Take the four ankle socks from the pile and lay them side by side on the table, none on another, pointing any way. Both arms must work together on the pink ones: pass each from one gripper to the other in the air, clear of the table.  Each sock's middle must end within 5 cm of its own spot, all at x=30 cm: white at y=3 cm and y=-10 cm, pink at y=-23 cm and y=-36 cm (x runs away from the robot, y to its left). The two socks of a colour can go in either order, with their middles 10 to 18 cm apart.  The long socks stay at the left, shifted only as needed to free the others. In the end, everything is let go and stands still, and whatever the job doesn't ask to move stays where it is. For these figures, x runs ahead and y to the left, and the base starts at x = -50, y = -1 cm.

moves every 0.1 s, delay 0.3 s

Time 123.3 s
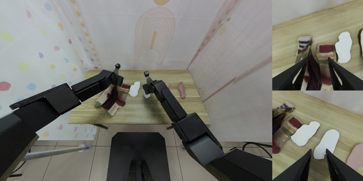C560 R520635333476584550591500542043e574602244 L466633345514590542595500468061e405570275

R529484487502510501509 L509481466504498497509
R519488492502506500500 L507488476
R515490493502504500516 L506494486
R514490493501505501516 L500499492
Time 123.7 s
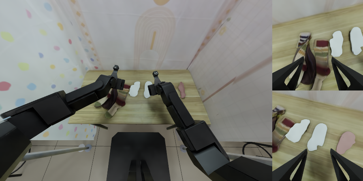C560 R531630328484583553596500528063e577603236 L468625335513586549597500474078e401572269

R517491491501506501510 L498501493
R514492493501504500500 L499501493
R511492494501503500500 L499501493
R510493496502503500500 L499501493
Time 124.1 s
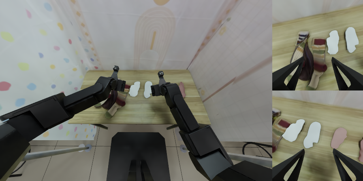C560 R537627326488583554598500521078e579603232 L470623332515585550597499474079e401573268

R510494495501503500500 L499501494
R509495494 L500501497
R509493495501503500500
R509494496502503500500
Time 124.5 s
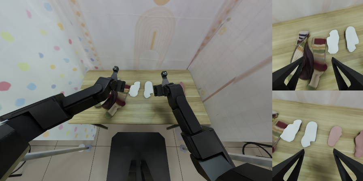C560 R540626325491583555599500517079e580603230 L470623330515585550597499474079e400573267

R504495496
R502497497
R502496498
R502496498
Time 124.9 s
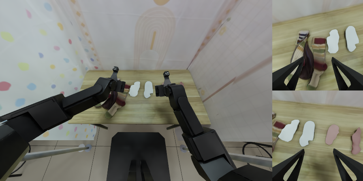C560 R543625324493583555599500514079e580603229 L469623330515585550597499474079e400573267

R502496498
R502497498
R502499499
hold
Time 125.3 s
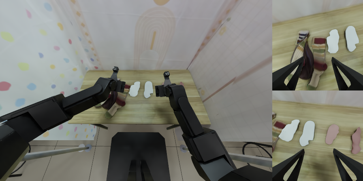C560 R543625323492583555599500514079e580603228 L469623330515585550597499474079e400573267

hold
hold
hold
hold
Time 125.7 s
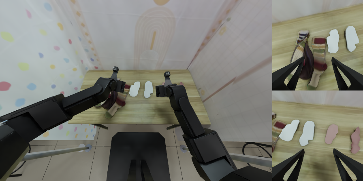C560 R543624323493583556599500513079e581603228 L469623330515585550597499474079e400573267

hold
hold
hold
hold
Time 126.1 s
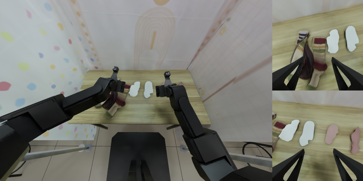C560 R544624323493583556599500513079e581603228 L469623330515585550597499474079e400573267

hold
hold
hold
hold
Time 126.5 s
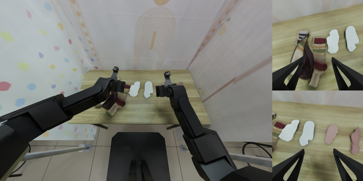C560 R544624323493583556599500513079e581603228 L469623330515585550597499474079e400573267

done
